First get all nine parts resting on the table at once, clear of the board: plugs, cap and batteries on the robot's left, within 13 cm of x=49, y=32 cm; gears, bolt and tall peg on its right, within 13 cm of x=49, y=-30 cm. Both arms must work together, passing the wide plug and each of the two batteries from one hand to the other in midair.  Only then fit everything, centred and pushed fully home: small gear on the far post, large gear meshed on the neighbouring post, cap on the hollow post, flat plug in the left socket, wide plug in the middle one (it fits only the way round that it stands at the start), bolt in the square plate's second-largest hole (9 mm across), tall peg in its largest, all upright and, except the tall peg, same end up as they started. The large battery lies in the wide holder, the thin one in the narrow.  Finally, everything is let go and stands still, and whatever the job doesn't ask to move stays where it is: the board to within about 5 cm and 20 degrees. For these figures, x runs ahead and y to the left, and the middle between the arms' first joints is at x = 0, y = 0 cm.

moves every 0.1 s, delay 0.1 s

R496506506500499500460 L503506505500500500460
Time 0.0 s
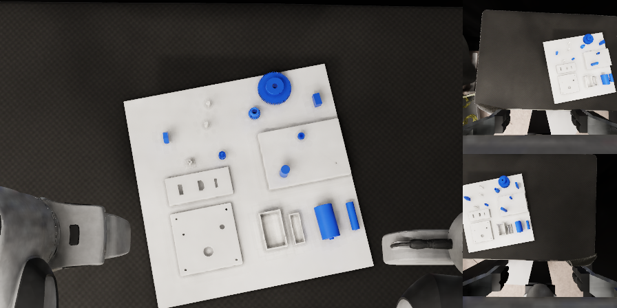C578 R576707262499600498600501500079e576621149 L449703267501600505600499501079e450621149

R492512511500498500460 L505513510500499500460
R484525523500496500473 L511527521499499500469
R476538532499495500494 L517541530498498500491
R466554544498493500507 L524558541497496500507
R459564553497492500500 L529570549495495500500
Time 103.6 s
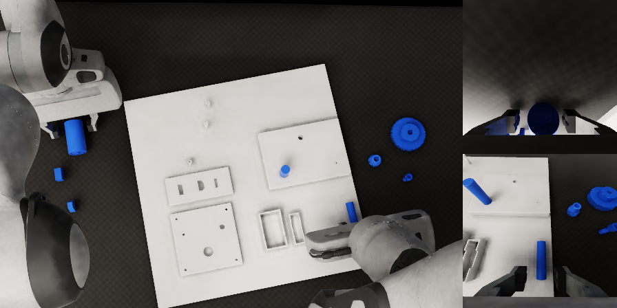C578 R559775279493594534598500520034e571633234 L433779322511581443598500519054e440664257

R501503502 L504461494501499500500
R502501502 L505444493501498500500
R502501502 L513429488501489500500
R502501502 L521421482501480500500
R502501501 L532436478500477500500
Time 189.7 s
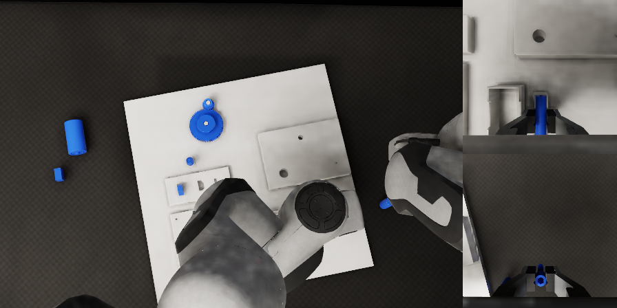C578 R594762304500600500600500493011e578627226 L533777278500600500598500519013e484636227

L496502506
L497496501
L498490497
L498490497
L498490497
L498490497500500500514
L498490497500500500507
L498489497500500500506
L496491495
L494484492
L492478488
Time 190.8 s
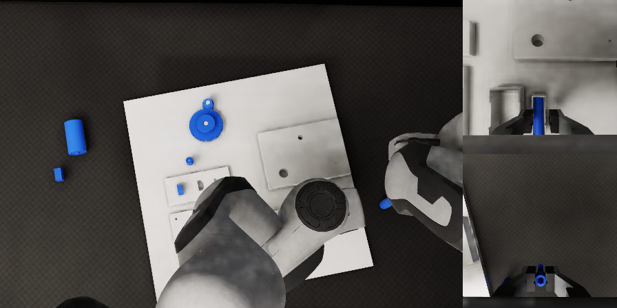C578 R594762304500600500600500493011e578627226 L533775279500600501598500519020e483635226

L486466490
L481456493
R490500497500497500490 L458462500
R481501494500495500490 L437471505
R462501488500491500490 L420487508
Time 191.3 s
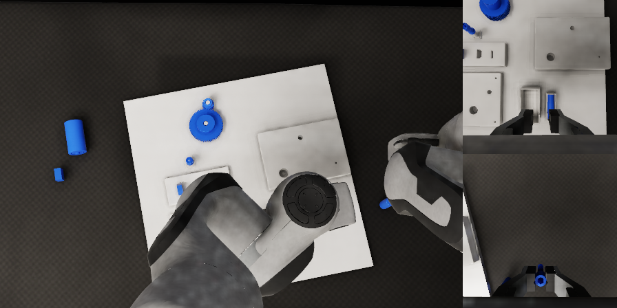C578 R593762304500600500600500494011e578627226 L525763280498600502598501519020e476628220

R446501481500488500490 L412498510
R427500474500484500490 L412504511
R414498469501482500490 L416506512
R408494465501481500490 L420506513500501497513
R407492463501480500490 L422505515500501497513
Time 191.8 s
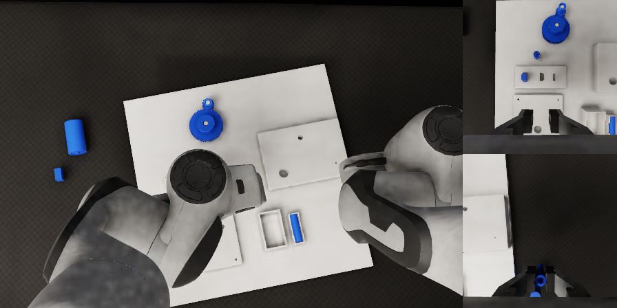C578 R570765298500600499599500513011e573627225 L489762286498600500598502519022e463623218

R409490463501480500490 L422504516500501497509
R411491464501480499490 L421504517
R413492464501481499490 L421505519
R414493465501481499490 L421506520
R417496468501482499490 L427509523
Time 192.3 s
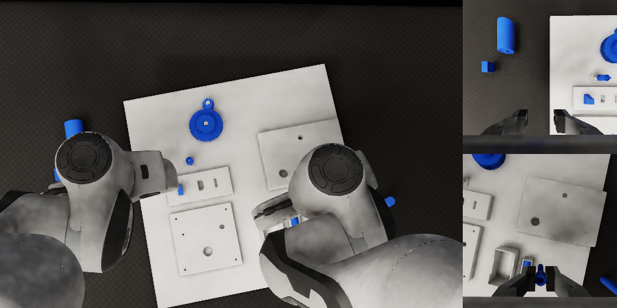C578 R534766286500600499591501541011e562625221 L454763291499600499598501519032e453623220

R421498472501482499490 L432513526
R434504483500486499490 L448521527
R445511492500489499490 L462528528
R465519502499494499490 L481533526
R479524509499498498490 L495534525
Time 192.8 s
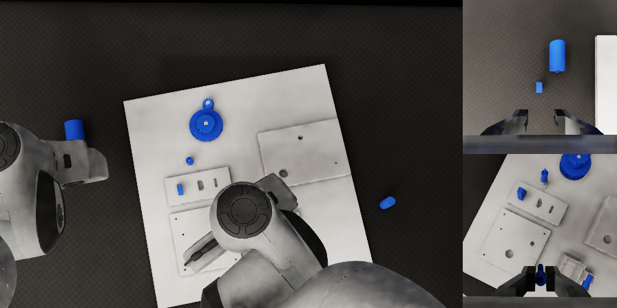C578 R506765275499600501580500560011e554626219 L428764296499600501598501519033e444625223

R490521510 L503529520
R495515509 L507522516
R497509507 L507516513
R498504505 L507513512
R498502504 L507511511
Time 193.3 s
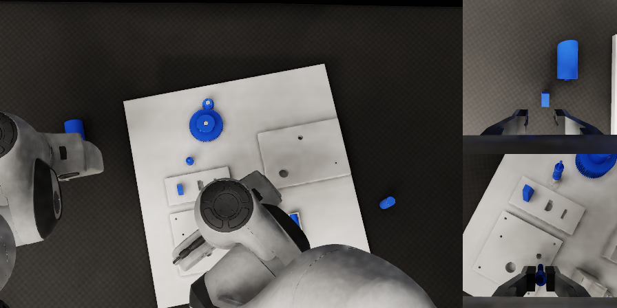C578 R503771277499600499578501562011e550631224 L426769299499600499598501519033e443629229

R498501503 L507512511
R498502503 L507512510
R498502503 L507513510
R498503503 L507513510
R497503503 L506514510
R498503502 L506514511
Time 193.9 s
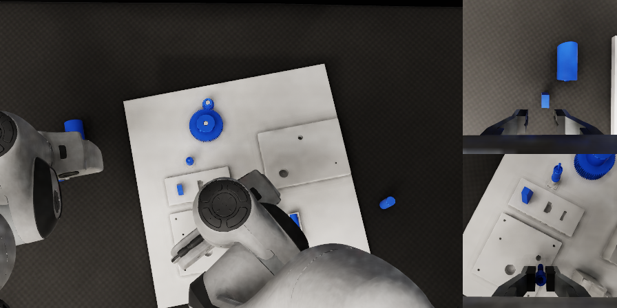C578 R502771278500600500579500561011e550631224 L426769299499600499598501519033e443629229

R498503502 L506514511
R499503502 L506514511
R499502502 L506514510
R500502502 L506513510
R500502501 L505512509
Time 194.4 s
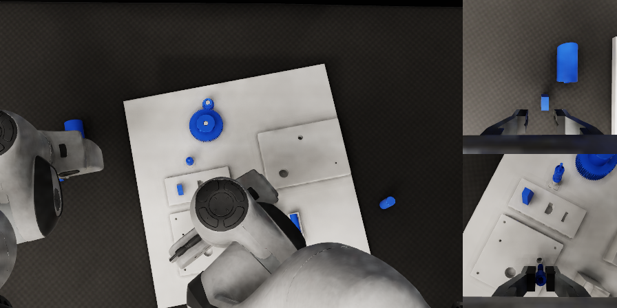C578 R502772278500600500579500561011e549632225 L426770300499600499598501519033e443630230

L504509507
L502505504
hold
L500497500
L500496499
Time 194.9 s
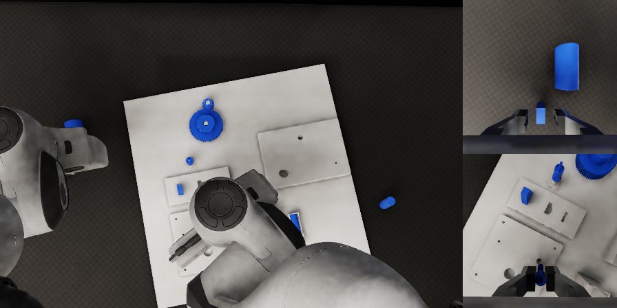C578 R502772278500600500579500561011e548632225 L427774303500600499598500518033e442633234

L500496498
L500496497
L500496497
L500496497
L500496497
L500496497
L500496497
L501497497
L501498496
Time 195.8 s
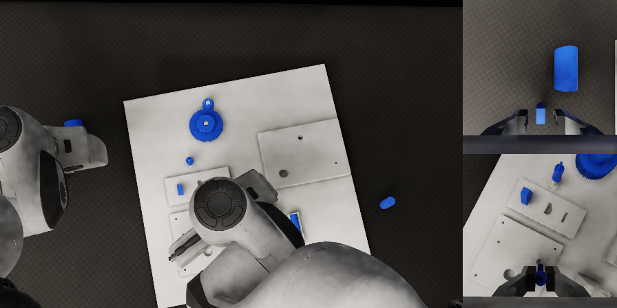C578 R501772278500600500579499561011e548632225 L427773303500600500598500518033e442633234

L500499497
hold
hold
hold
hold
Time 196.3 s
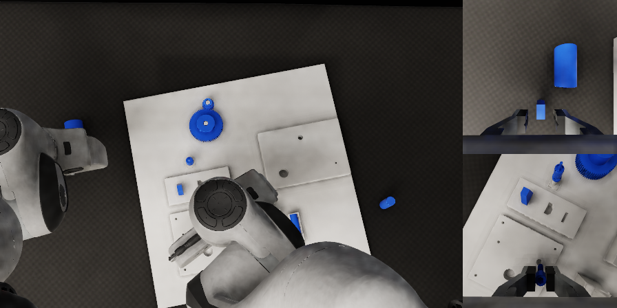C578 R501772278500600500579499561011e548632225 L427772302500600500598500519033e443632233

R500499500 L500506500
R499500500 L500511500500501500500
L500515499
L500518500
R498501501 L500517502
R498501501 L500516504
R498501501 L500514505
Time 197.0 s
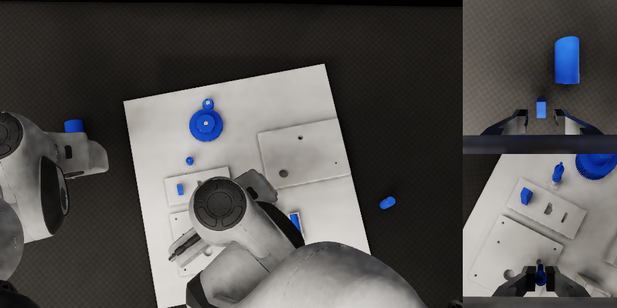C578 R501772278500600500579499561011e548632225 L427774301500600499598500518033e443632233

R498502501 L499513506
R498502500 L499512506
R497503500 L499512507
R498502500 L499512507
R498502500 L499513507
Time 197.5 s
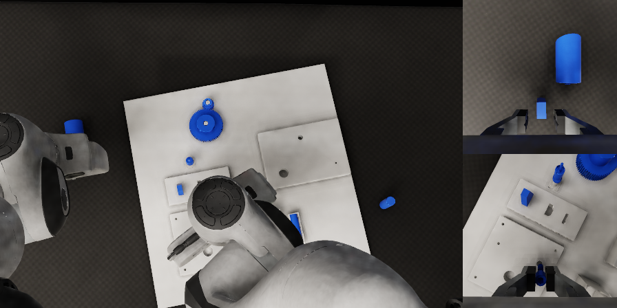C578 R501772278500600500579499561011e548632225 L427775300500600499598500518033e442633234

L499513507
R499501501 L499513508
L499513508
R500501501 L499512508
R500502501 L499512508
R500502501 L499512508
R500502501 L500511508
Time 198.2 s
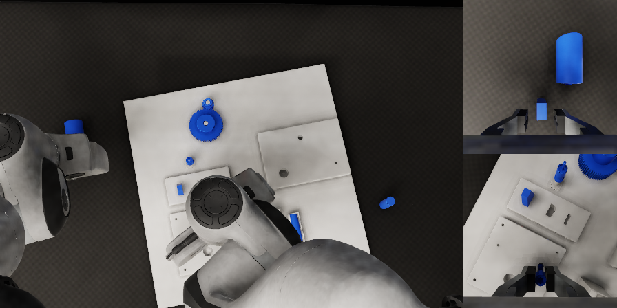C578 R500773279501600500579500561011e547633226 L427775301500600499598500518033e442634235

L500509506
L500505504
L501501502
L500497501
L500496499
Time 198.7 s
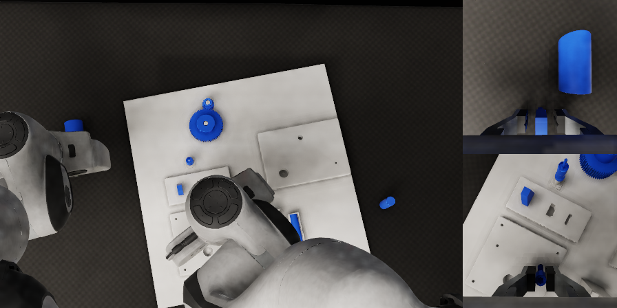C578 R500774279501600500579500561011e547633226 L427779303500600500598500517033e442636238

L499496498
L500496498
L500496498
L500496498
L501496498
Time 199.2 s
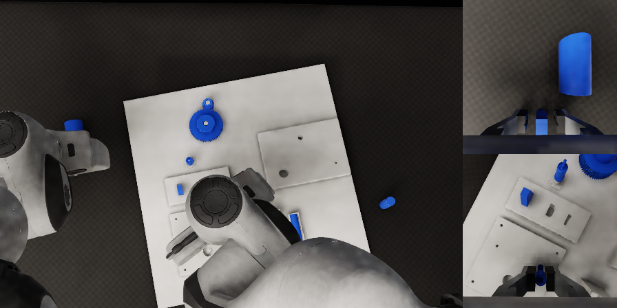C578 R500774279501600500579499561011e547633226 L427779303500600500598500518033e442636238

L501496498
L501496498
L500497497
L500498496
L500499496
L500500497
hold
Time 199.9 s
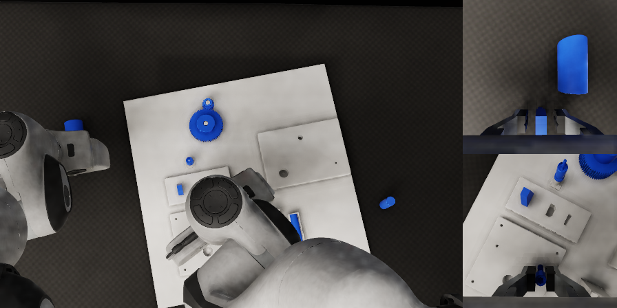C578 R500774279501600500579499561011e547633226 L427778303500600500598500518033e442636237

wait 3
R500501500
R500503500
R500504499
R500505499
R500506499
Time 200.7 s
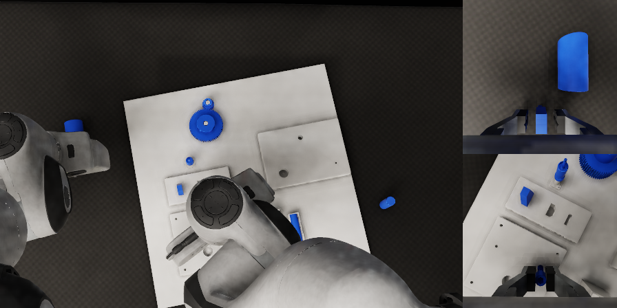C578 R500774279500600501579499561011e547634226 L427778302500600500598500518033e442636237

R501506499
R501506499
R501506498
R501505498
R501505498
R501505498
R501505498
R501505498
R501505498
R501505498
R501505498
R502503497499500500516 L500500500500500501481
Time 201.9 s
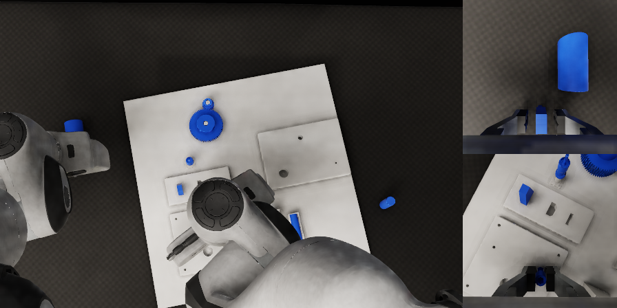C578 R500775279500600501579499561011e546634227 L427778302500600500598500518033e442636237

R504500496499500500516 L500500500500500501481
R504500496499500500514 L500500500500500501489
R504500497
R506492494 L501492497500500501495
R508484491 L502484493500500500495
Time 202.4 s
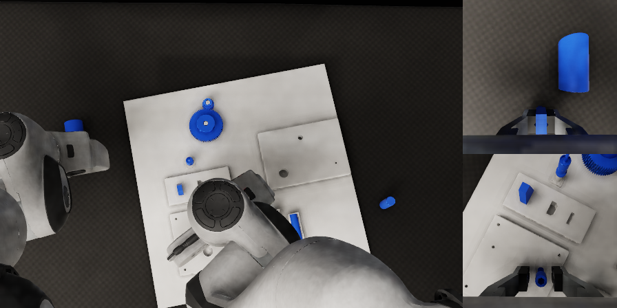C578 R500776279500600501579499561027e547634227 L427778302500600500598500518011e442635236

R514468492499501500500 L510469492500500500495
R519452493499503500500 L518456490
R544447495499509500500 L544457486
R567448495498515500500 L567463482
R586459494497520500500 L585477478
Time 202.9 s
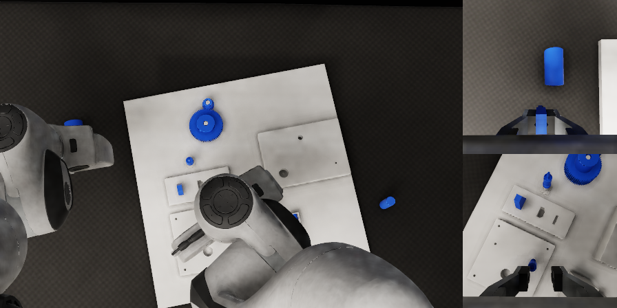C578 R505768281500600503582499557027e551630223 L433768302501600500599499517011e445630230

R597469492497521500500 L593489476
R599477492497522500500 L594496476
R596481492497522501500 L591499478
R592482493498522502510 L583504483
R589483493498522502510 L577508487
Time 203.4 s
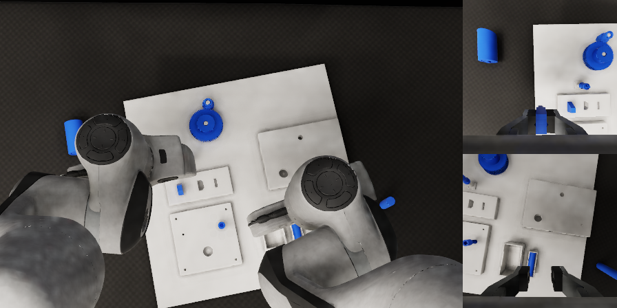C578 R539761284502600501595498531028e564622215 L469763296501600499599499516011e457625223

R582488495499520502508 L558516494501497501490
R575493497499519502500 L543525502501497501490
R555503499499514503500 L525531509
R539512501499510503500 L513535514
R519518502499505503500 L506531513
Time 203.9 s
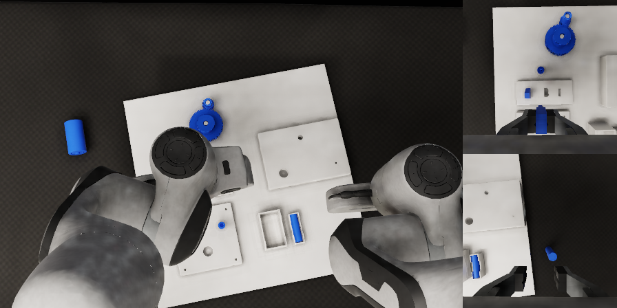C578 R569760287502600501600498505035e572621214 L489766293500600499599500517011e464627224

R507522502498502502500 L503524511
R501519502 L503516508
R499513503 L503511507
R499507503 L503509506
R499503502 L503508505
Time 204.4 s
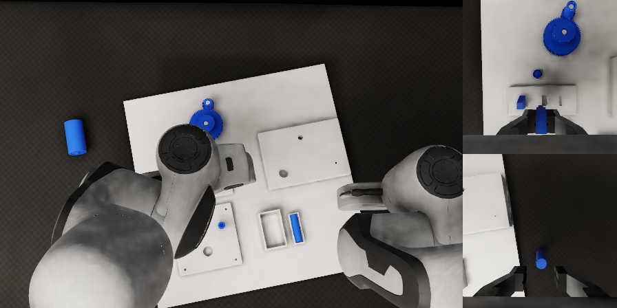C578 R573766287503600501600497502035e573623219 L489771295500600499598500518011e466630229

R499501501 L502508503
L502506502
R499501500499500503500 L502504501
R499501501 L502503501
R499502501 L502502501
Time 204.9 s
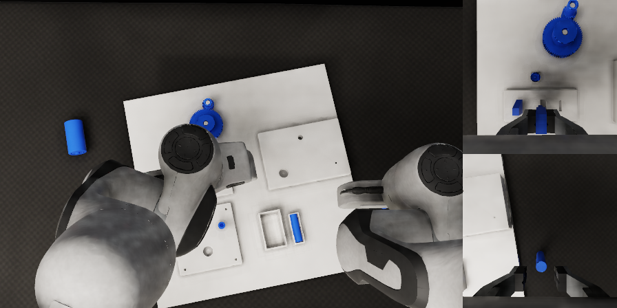C578 R573766288501600501600499502035e572624220 L490773296500600500598500519011e467632230

R500502501 L502502501
R501502500 L502502500
R501502500 L502502500
L502502500
R501502501 L502501500
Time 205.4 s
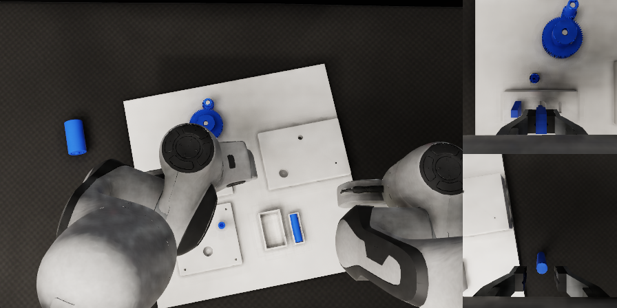C578 R573766288500600501600500502035e573624221 L490773297500600500598500519011e467632231

hold
hold
hold
hold
hold
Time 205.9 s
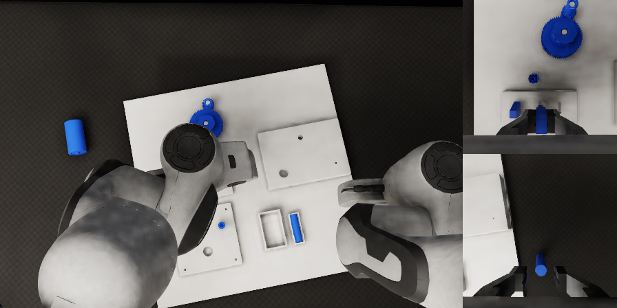C578 R573767289500600500600500502035e573624222 L490773297500600500598500519011e467632231

hold
hold
hold
R500507499 L499500500
R500514499 L499501500
R501521498
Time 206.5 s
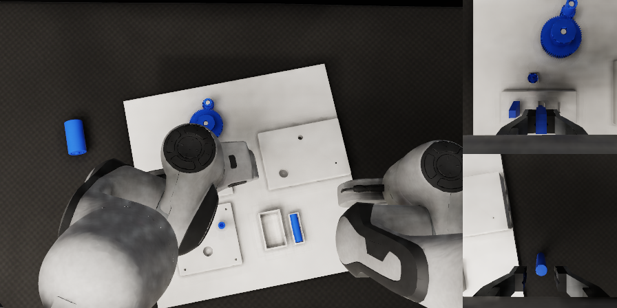C578 R573767288500600500600500502035e573625222 L491773297500600500598500519011e467632231

R501526500 L499502501
R501525501
R501521502 L500502501
R501514503 L500501502
R501507504 L500501502
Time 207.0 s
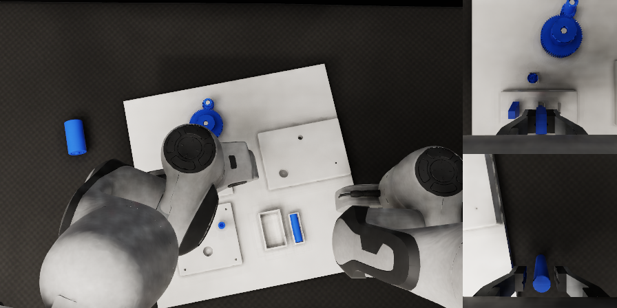C578 R573775287500600498600500502035e573628228 L491774297500600500598500519011e467633231

R500503504 L500501502
R500501504 L499501501
R500500504 L499502501
R500501503 L499502501
R500502503 L499502501
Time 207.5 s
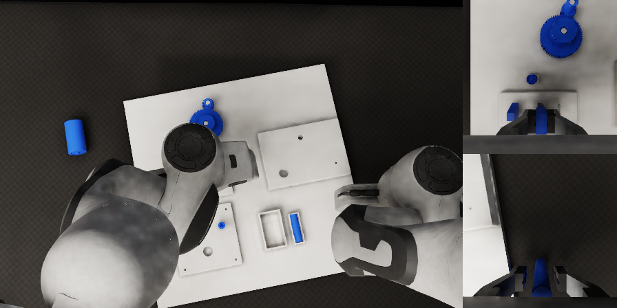C578 R573776288500600498600500502035e573630230 L491774297500600500598500519011e467633232

R500502503 L499502501
R501503503 L499502501
R501503503 L499503501
R501502503 L499503501
R500502502 L499503501
R500501502 L499503501
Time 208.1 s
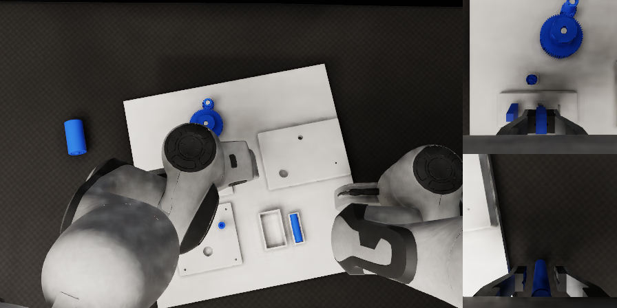C578 R573776288500600498600500502035e573630230 L491774297500600500598500519011e467633232

L499503501
L499503501
L499503501
L499503501
L499503501
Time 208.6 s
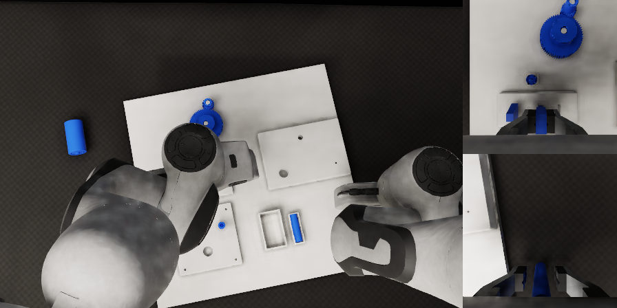C578 R573777289500600500600500502035e573631231 L491774297500600500598500519011e467633232

L499503501
L498503502
L497503504
L496503505
L495503506
L496502505
L496499506
L496497507
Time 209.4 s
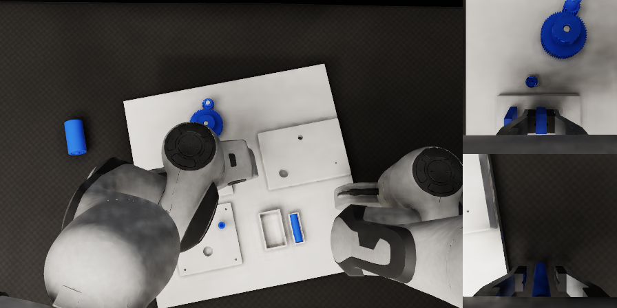C578 R573777289500600500600500502035e573631231 L490776298500600499598501519011e468634233

L496496508
L496495509
L495495510
L495495511
L495495512
L495497511
L495499511
L495501510
L495502509
L496503507
L496503506
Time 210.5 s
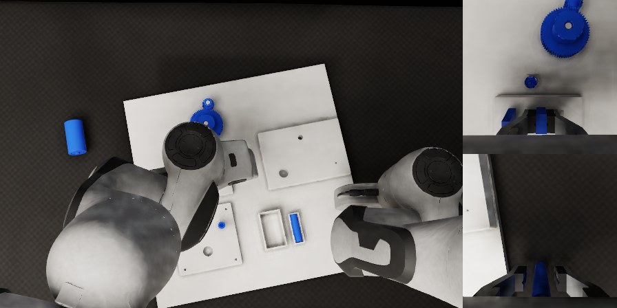C578 R573777288500600500600500502035e573631231 L490777298499600499598501519011e468635234

L496504503
L496506501
L496506501
L496506501
L496506501
L496506501
L496506501
L496506501
L496506501
L496506501
L496506501
L496506501
L496506501
R500500500500500500483 L494496497
R500500500500500500483 L492486492
R500500500500500500486 L492486492
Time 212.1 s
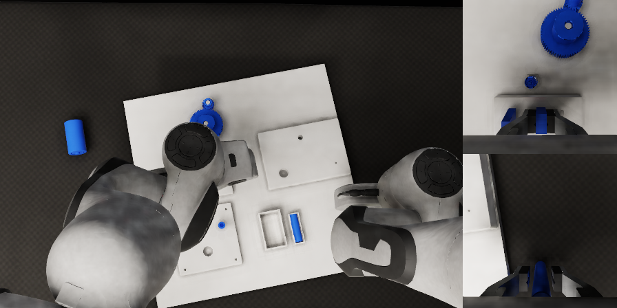C578 R573777288500600500600500502021e573630230 L490777298500600499598501519011e468635234

L492486492
R500492497500500500493 L493486492500501500514
R500484493500500500493 L493486492500501500509
R492469491500498500494 L493486492500501500508
R484456489499495500490 L495487494
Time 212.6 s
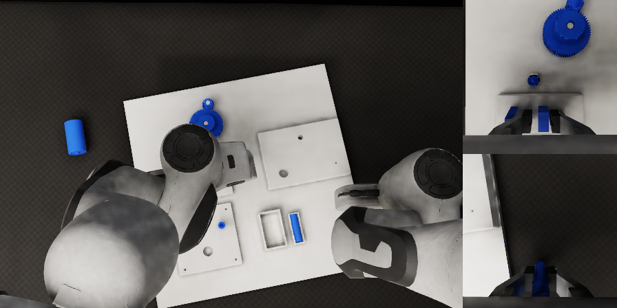C578 R573774288500600501600500502015e572628227 L489776297500600500598500520021e467633232

R458460484499488500490 L496483493
R435467479499481499490 L495481491
R418482473500476499490 L490470495
R411494470499475498490 L486460500
R411502470499475498490 L466465514
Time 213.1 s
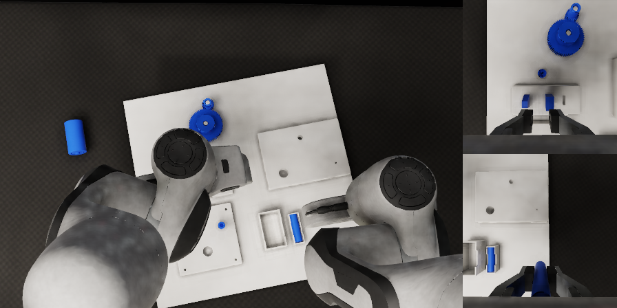C578 R554763282498600501598502521015e568622216 L487769294500600500598500519020e464629227

R413504473499476498490 L448473524
R414505476500476498490 L432489531
R414505478500476498490 L424503534
R417508484500477498490 L425511537
R419513488499478497490 L429515541
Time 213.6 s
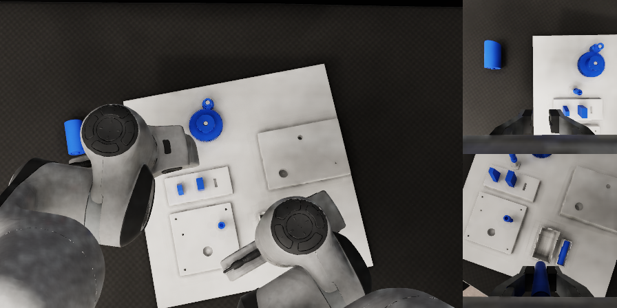C578 R521762269498600501585502552015e560622212 L463759301498600501598501518020e455624222

R432520496499483497490 L438520545499500498534
R443528503499487497490 L445525547499500498534
R462532510499493497490 L460531545498500498521
R475535514498497497490 L472535542
R486530515499499497490 L488536537
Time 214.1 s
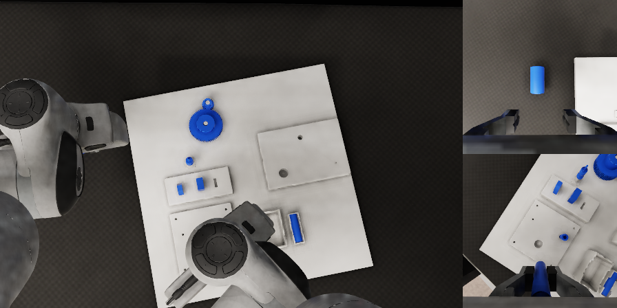C578 R499765264498600501573501568015e552625214 L436761310498600501598502518055e447628228

R492523514 L499535532
R494517512 L505529526
R495513510 L507523521
R495512508 L507518518
R495512507 L508514516
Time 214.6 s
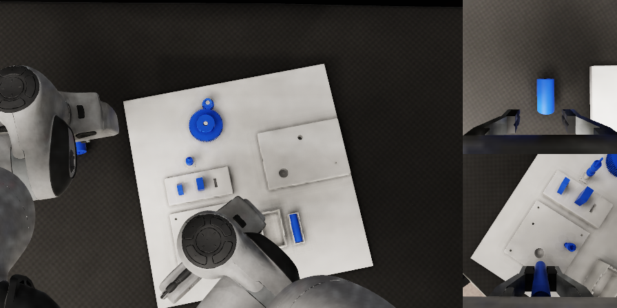C578 R497769266499600500573501569015e548628219 L432767315498600500598502518054e445634235

R496510505 L508513515
R497507503 L507514515
R498504502 L507514515
R498502501 L506514514
L506513512
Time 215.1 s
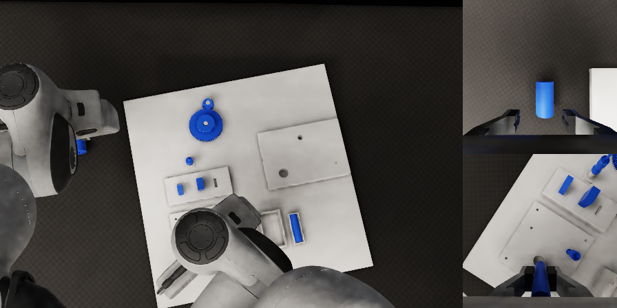C578 R496772267500600500573500568015e546630221 L432768317499600500598501518054e445634236

R499501500 L506512512
R499501500 L506512511
R499502501 L506511511
L505511511
L505511511
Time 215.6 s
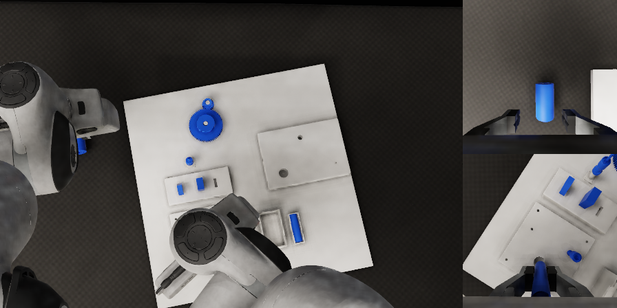C578 R495772268500600500573500568015e546631221 L432769317499600500598501518054e445635237

L505511510
L505511510
L505511510
L505510509
L504508507
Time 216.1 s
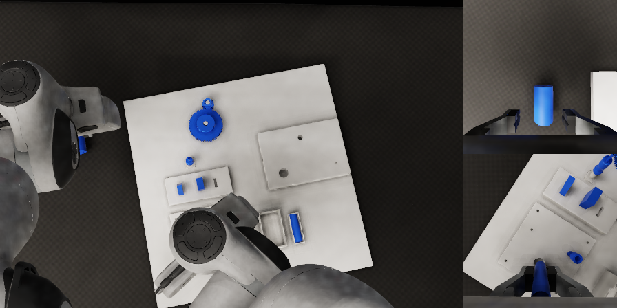C578 R495772268500600500573500568015e546631222 L433770319500600500598500518054e445636238

L502504504
hold
L500497499
L499496498
L499496497
